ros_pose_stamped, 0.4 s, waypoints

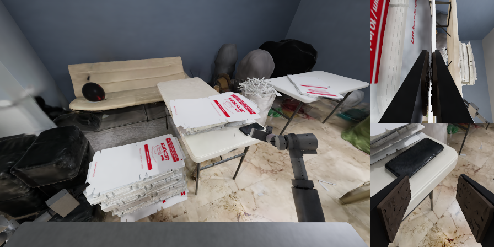R 591 -440 108, 72 -37 -59, -46 -89 0, 44. L 442 616 -187, 85 -52 -8, 5 -8 100, 2. Base. Camera 80 0 611, 77 0 -63, 0 -100 0
right_pose: {position: {x: 0.5905, y: -0.4397, z: 0.1076}, orientation: {x: 0.866, y: -0.209, z: 0.442, w: 0.108}}
right_gripper: {position: 0.0439}
left_pose: {position: {x: 0.4420, y: 0.6158, z: -0.1872}, orientation: {x: 0.649, y: 0.347, z: 0.344, w: 0.584}}
left_gripper: {position: 0.0016}
base: {forward: 0.0000, left: 0.0000, turn_left: 0.000}

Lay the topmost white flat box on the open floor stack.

right_pose: {position: {x: 0.5903, y: -0.4398, z: 0.1085}, orientation: {x: 0.865, y: -0.209, z: 0.442, w: 0.109}}
right_gripper: {position: 0.0436}
left_pose: {position: {x: 0.4432, y: 0.6166, z: -0.1859}, orientation: {x: 0.647, y: 0.347, z: 0.345, w: 0.584}}
left_gripper: {position: 0.0198}
